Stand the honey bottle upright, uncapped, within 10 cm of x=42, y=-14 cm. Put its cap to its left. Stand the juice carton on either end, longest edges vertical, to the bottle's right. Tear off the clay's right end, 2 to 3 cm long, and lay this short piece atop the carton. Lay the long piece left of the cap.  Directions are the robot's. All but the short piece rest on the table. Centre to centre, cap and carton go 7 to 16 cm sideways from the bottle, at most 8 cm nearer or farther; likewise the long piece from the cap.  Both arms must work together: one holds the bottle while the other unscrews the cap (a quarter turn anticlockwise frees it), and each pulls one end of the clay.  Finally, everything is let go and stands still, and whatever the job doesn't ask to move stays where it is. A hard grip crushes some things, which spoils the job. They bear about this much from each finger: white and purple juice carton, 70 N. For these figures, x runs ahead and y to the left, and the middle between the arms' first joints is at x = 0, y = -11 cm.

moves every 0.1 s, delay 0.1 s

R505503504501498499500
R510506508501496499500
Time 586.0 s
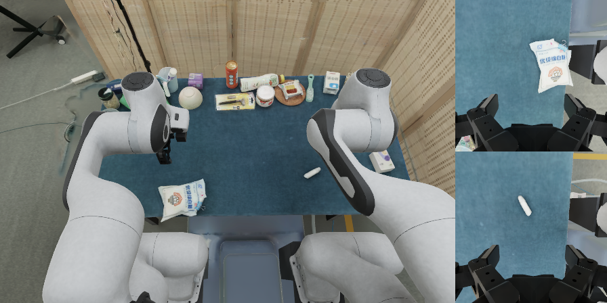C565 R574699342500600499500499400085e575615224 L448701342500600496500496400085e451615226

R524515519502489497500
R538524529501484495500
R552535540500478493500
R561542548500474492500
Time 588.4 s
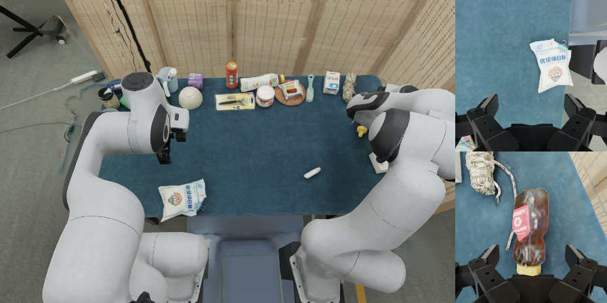C565 R650756406513593534594500465085e600628309 L448701342500600496500496400085e451615226

R501502503
R501503502
R501503502
R501503501
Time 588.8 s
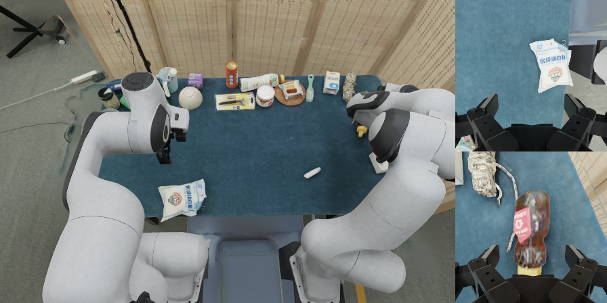C565 R650755407513593535594500465085e600628309 L448701342500600496500496400085e451615226

R502503501
R501501501
hold
hold
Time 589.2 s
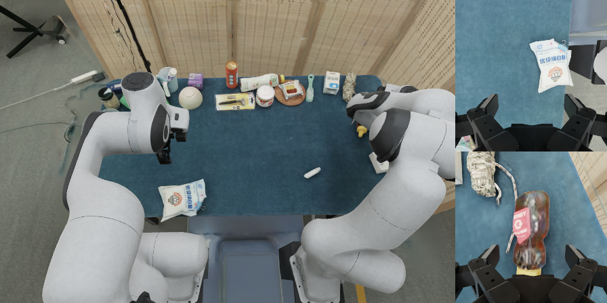C565 R651756407512593535594500466085e600628310 L448701342500600496500496400085e451615226

hold
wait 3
R500503501500501500500
R500505504500502500500
R502513509500504500500
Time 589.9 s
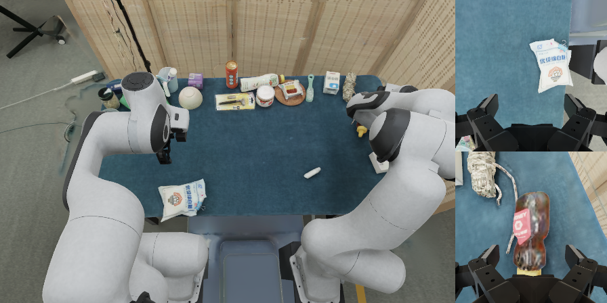C565 R651756407512593535594500466085e601629310 L448701342500600496500496400085e451615226

R503520515500505500500
R505527520500505500500
R508532523500505499500
R510532522500504499500
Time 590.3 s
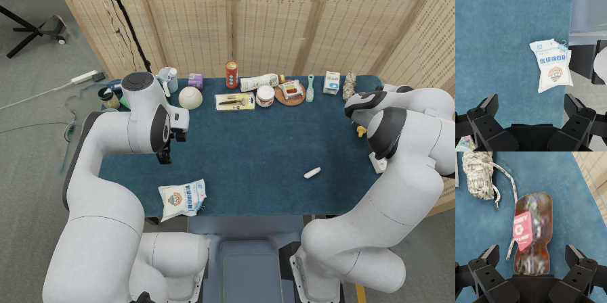C565 R651761410513593535593501464085e602632314 L448701342500600496500496400085e451615226

R510529521500504499500
R509521516500503499500
R508514513
R505507509
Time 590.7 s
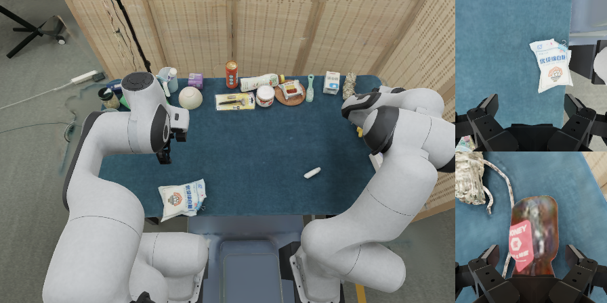C565 R653769415513593535593501462085e604639319 L448701342500600496500496400085e451615226

R504502506
R503500504
R502499502
R501499501500502499460
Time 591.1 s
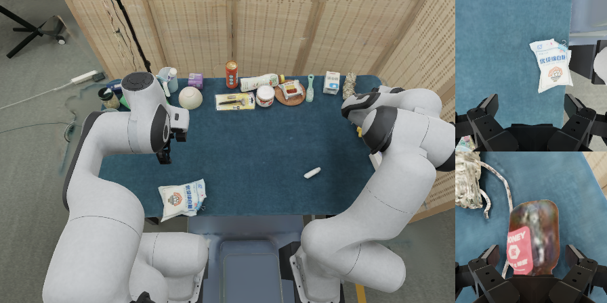C565 R654770416513593535593501462085e604641321 L448701342500600496500496400085e451615226

R501500501500502499460
R501500501499501499460
R500500501499501499460
R500500500499500500460
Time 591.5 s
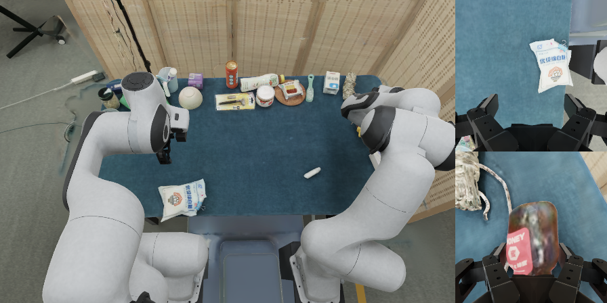C565 R654770417514593535592501461061e604641321 L448701342500600496500496400085e451615226

R500501500500500500460
R500501500500500500460
R500501500500500500460
hold
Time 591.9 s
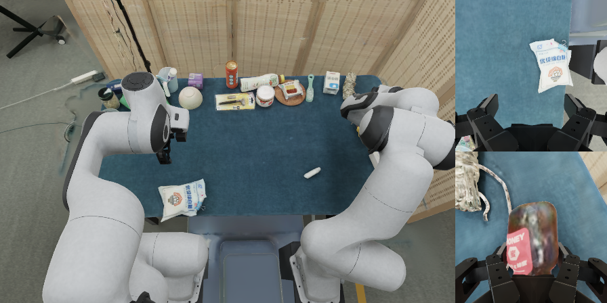C565 R654770417515593535592500460058e603641321 L448701342500600496500496400085e451615226

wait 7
R500495499
R500490499
R499474499
R498459499499500501490
R486446494496503503490
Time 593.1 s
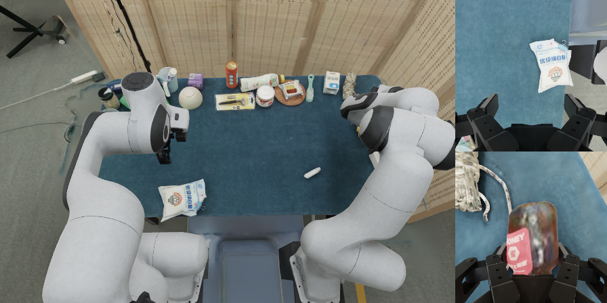C565 R654770417515593535592500460057e602641321 L448701342500600496500496400085e451615226

R474437488492506504490
R451441479486511508490
R430451471482515511490
R414462462479518514490
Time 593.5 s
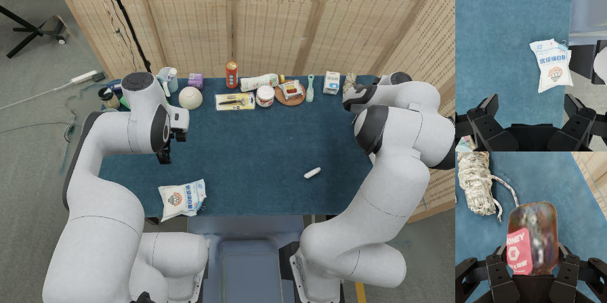C565 R648758416513596525589500454057e596634318 L448701342500600496500496400085e451615226

R409471457478520516490
R409475454478521517490
R413475454478521518490
R414475455479521520490
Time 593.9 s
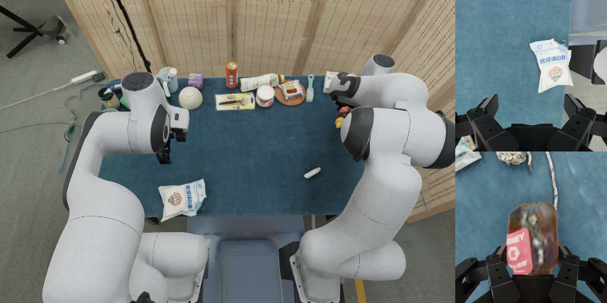C565 R621753407501600500578500438057e586627314 L448701342500600496500496400085e451615226

R411474457481522522490
R409474460483522524490
R407475462484522525490
R406478462485521526490
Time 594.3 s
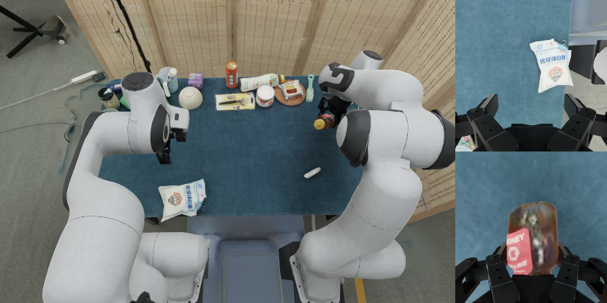C565 R596751396479596482562499422057e582625311 L448701342500600496500496400085e451615226

R405480461486521527490
R405482460487521528490
R405483459488522529490
R406482459490522530490 L505501502502500500485
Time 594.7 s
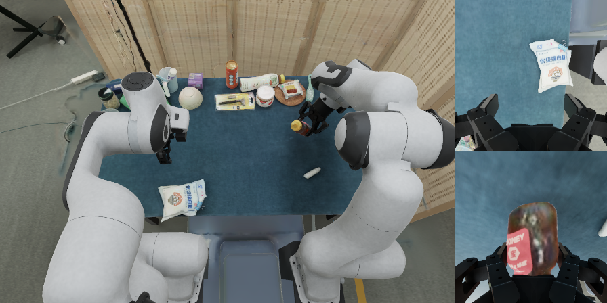C565 R569751387452584475544499410057e581624310 L448701342500600496500496400085e451615226

R407481459492522530490 L510503504504500500485
R408480460494522531490 L524507510504500500488
R410479461496521531490 L538512513
R419483464499519529490 L554517518
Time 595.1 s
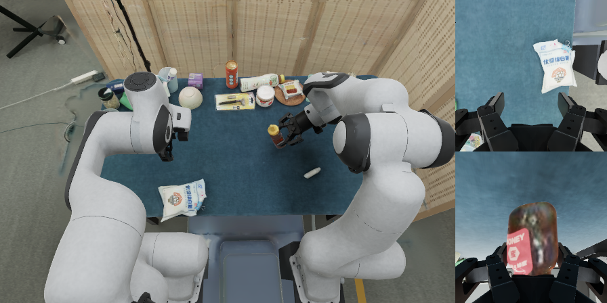C565 R542752378425563481522497403057e579623310 L450701344499600499499499400070e451614226

R427487467501518526490 L563522522
R447495476502514520490 L567524526499497499500
R463503483503510515490 L568524528498497499500
R481509493504507510490 L568522531497497499500
